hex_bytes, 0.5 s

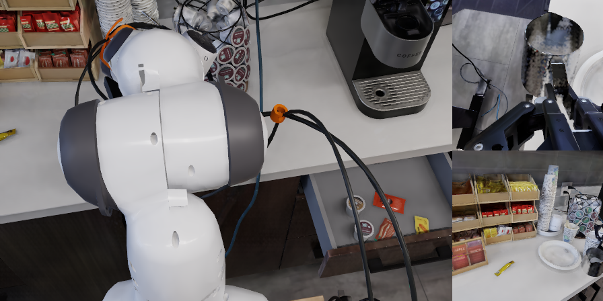R -237 957 625, -56 80 -22, -37 0 93, 15. Camera 1107, 0 83 55, 100 0 0

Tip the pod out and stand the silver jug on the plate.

58062663D8DF6C36C0FFF
